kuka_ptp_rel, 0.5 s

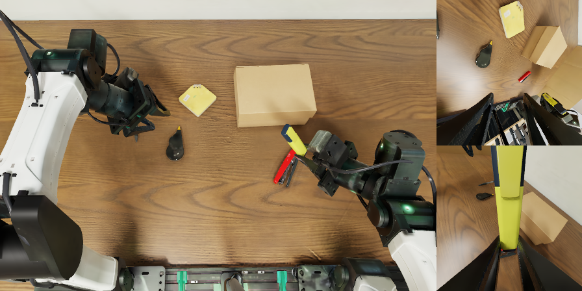R joints -3 53 29 -19 -43 -47, 265 -152 177, 57 64 -51, 80 -56 19, 23. L joints 0 100 86 -72 35 -25, 336 160 191, 6 -57 -82, 41 -74 54, 47. Camera 66 34 789, 33 -1 -94, -1 -100 0

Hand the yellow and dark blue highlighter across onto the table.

R: PTP_REL {A1 -8.24, A2 3.53, A3 6.24, A4 -16.32, A5 7.72, A6 -0.03}
R: GRIP(0.0)
L: PTP_REL {A1 -1.19, A2 1.17, A3 -7.47, A4 14.48, A5 -16.41, A6 5.95}
L: GRIP(46.2)
